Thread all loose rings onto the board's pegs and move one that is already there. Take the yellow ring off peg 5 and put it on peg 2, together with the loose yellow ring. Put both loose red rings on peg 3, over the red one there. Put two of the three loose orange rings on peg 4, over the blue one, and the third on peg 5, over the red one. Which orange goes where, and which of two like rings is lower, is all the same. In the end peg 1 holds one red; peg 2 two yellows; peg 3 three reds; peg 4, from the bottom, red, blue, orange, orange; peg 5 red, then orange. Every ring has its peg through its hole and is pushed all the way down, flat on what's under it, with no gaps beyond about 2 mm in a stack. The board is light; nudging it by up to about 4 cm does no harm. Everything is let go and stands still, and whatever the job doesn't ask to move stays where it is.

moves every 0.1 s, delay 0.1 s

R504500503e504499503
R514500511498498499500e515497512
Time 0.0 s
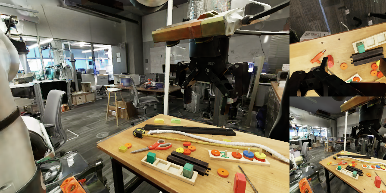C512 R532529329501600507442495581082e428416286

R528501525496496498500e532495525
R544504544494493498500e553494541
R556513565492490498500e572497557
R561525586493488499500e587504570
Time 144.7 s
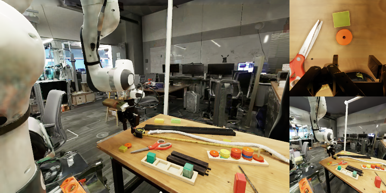C512 R478583420501600502425499566051e457432346

R498501491
R498501491
R499500492
R500499494
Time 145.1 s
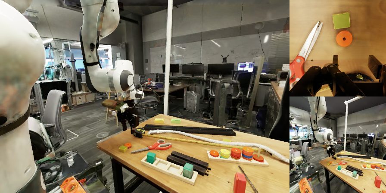C512 R477584419501600502425499566051e457432346

R501497496
R501496498
R501496499
R500496500
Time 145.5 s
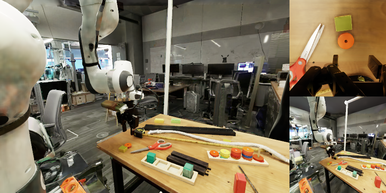C512 R477584418502600502425500566051e456432346

R500498499
hold
hold
hold
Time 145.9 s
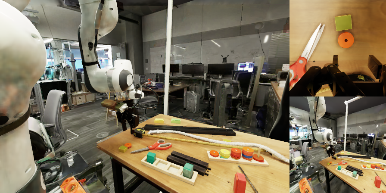C512 R477583418502600502425500566051e456431345

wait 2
R500506499
R499512498
R499522495
R498529495
R498530497
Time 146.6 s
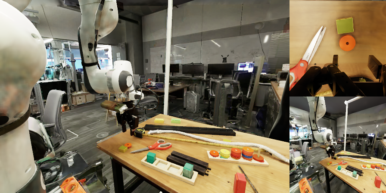C512 R477585416502600502425500566051e456432346

R499530498
R499526500
R500523501
R500517502
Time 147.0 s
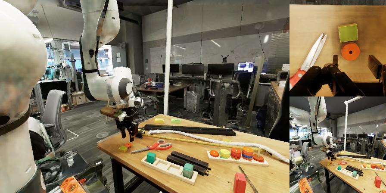C512 R476593414501600501425500566051e458435350

R500515503
R500514503
R500514503
R500515502
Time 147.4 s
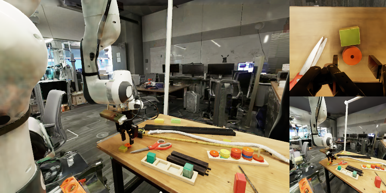C512 R476595413501600501425500566051e458437352

R500516502
R500514502
R500512503
R501509504
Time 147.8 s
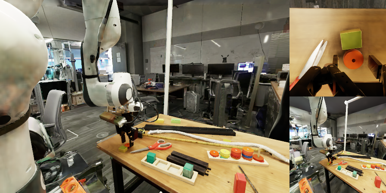C512 R476597412501600501425500566051e458438353

R501507505
R501506505
R501506505
R501506505
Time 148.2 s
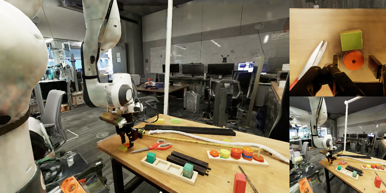C512 R476598413501600502425500566051e458438353

R501505504
R501504503
R501502502
hold
